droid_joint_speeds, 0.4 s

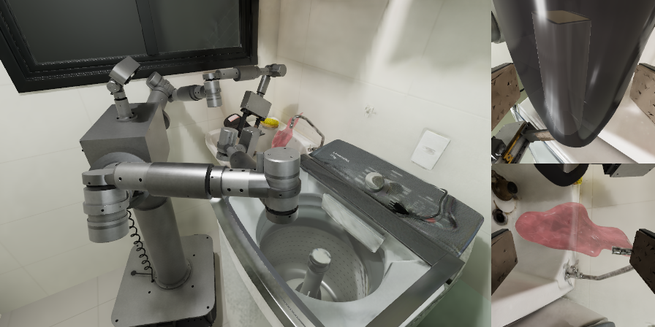R joints -3 59 17 -121 17 45 4, 423 77 143, 52 79 -32, 31 17 93, 78. L joints -41 118 -44 90 -83 120 -87, 405 245 129, -40 -44 -80, 75 34 -56, 78. Camera 248 -797 645, 11 82 -56, 99 -14 0

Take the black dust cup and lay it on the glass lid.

[-0.24, 0.33, 0.03, 0.09, -0.50, -0.10, -0.06, 0.00, 0.00, 0.00, 0.00, 0.00, 0.00, 0.00, 0.00, 0.52]
